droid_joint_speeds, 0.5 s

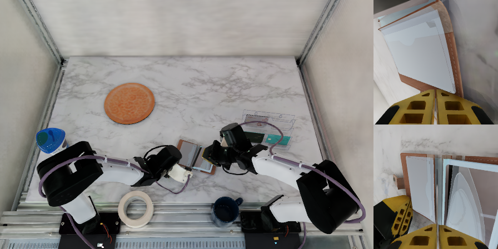R joints 33 76 29 -6 -22 59, 224 -88 49, 27 61 -74, -24 -70 -67, 1. L joints -57 95 34 11 -21 76, 239 25 13, 60 -33 -73, -57 46 -68, 0. Camera -164 -6 944, 51 -2 -86, -1 -100 1

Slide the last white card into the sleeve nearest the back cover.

[0.01, 0.00, -0.01, 0.02, 0.01, 0.02, 1.00, 0.00, 0.00, 0.00, 0.00, 0.00, 0.00, 1.00]
